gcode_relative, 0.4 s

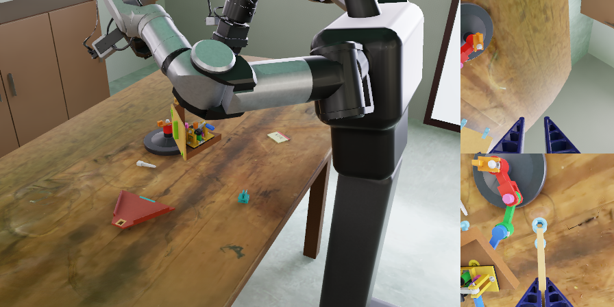R 425 -64 261, 29 15 -94, -33 -91 -24, 5. L 536 183 382, 50 -54 -68, 72 -17 67, 18. Camera -241 1130 788, 40 -76 -51, -88 -47 0

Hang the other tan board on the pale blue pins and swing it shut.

T1 G91 G1 X2.1 Y-0.4 Z-10.2 A-3.1 B-7.6 C14.3 S0.0
T2 G91 G1 X0.0 Y0.0 Z0.0 A0.0 B0.0 C0.0 S17.4
